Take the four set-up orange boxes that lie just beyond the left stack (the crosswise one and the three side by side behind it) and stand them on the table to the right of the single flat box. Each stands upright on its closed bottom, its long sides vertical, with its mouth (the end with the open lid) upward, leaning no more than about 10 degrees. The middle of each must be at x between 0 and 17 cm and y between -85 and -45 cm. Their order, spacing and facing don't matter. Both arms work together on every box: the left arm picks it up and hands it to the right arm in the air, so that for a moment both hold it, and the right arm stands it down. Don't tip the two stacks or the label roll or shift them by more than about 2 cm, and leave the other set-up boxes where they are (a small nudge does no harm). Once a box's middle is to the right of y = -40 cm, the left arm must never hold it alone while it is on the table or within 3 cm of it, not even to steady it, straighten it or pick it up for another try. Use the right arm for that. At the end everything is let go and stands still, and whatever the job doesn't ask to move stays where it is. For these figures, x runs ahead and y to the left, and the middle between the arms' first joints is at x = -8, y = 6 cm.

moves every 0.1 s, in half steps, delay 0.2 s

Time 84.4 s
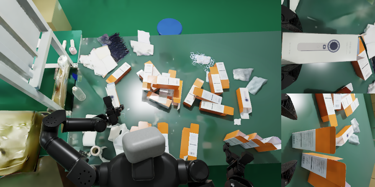C566 R651796284546562564581500441092e586708179 L448806358496582557596487526067e384709294

hold
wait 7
L511494504502504500490e503498504
L544474516508516498490e508494509
L591446529513534495490e514486518
L633418533519550492490e521476522
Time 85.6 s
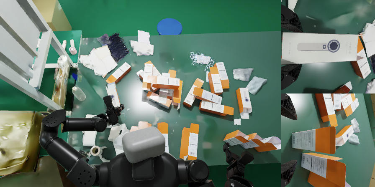C566 R651796284546562564581500441092e586708179 L450805359498581558596486523067e384708294

L658394528525562493490e526468527
L673382508528570497490e531464531
L675376486529576500490e534458530
L666378463532578506490e538454529
L648388444533576512490e540452527
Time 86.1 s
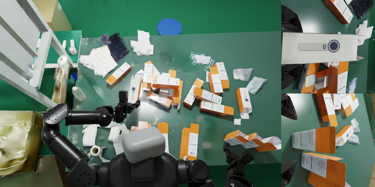C566 R651796284546562564581500441092e586708179 L492779363539567563590484460067e391700300

L625406430530574517490e541450522
L596420430529566521490e538450519
L569436437527558523490e537454513
L550450443525548524490e533458510
L531464459520536520490e528466507
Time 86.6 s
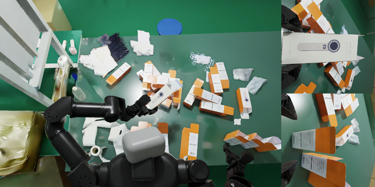C566 R651796284546562564581500441092e586708179 L519758348563562546552510415067e399689305

L520474469515528515490e521474504
L509484484510516510490e513484502
L505494493505506503490e506494501
L504500497
hold
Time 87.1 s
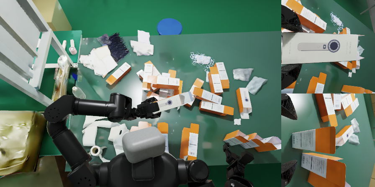C566 R651796284546562564581500441092e586708179 L525751340565565539526529408067e404682307

hold
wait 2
R491498514502496502500e507500503
R462490554509484513500e527494513
R417478604515468526500e552488526
R373460639520456537500e574482542
